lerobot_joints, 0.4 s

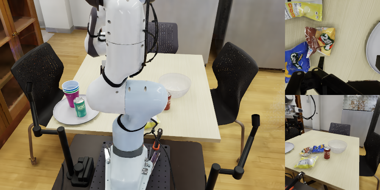R joints 1 4 15 -146 -4 151 3, 439 128 197, 2 -1 -100, -24 97 -1, 87. Camera -620 -103 919, 80 7 -60, 9 -100 0
{"j1.pos": 1.1, "j2.pos": 4.1, "j3.pos": 14.7, "j4.pos": -146.4, "j5.pos": -3.8, "j6.pos": 151.0, "j7.pos": 3.1, "grip.pos": 100}

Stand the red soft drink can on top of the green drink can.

{"j1.pos": -8.2, "j2.pos": 5.0, "j3.pos": 5.5, "j4.pos": -144.2, "j5.pos": -1.2, "j6.pos": 149.1, "j7.pos": -1.1, "grip.pos": 100}
